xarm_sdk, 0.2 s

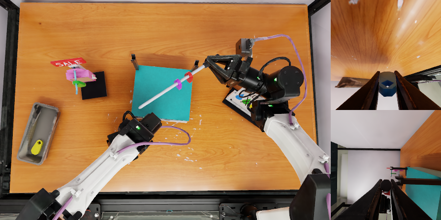R 475 -134 216, 41 91 0, -1 0 -100, 14. L 219 153 36, -20 44 -88, -92 -39 1, 27. Camera 298 -3 755, 8 -2 -100, 0 -100 2
right.set_servo_cartesian([474.9, -134.0, 215.6, -90.2, 0.6, -24.4])
right.set_gripper_position(138)
left.set_servo_cartesian([219.2, 153.1, 36.1, 179.3, 28.6, -67.3])
left.set_gripper_position(262)

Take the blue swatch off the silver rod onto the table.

right.set_servo_cartesian([474.9, -133.9, 215.5, -90.2, 0.7, -24.4])
right.set_gripper_position(0)
left.set_servo_cartesian([225.0, 147.4, 18.8, 180.0, 26.7, -67.0])
left.set_gripper_position(205)
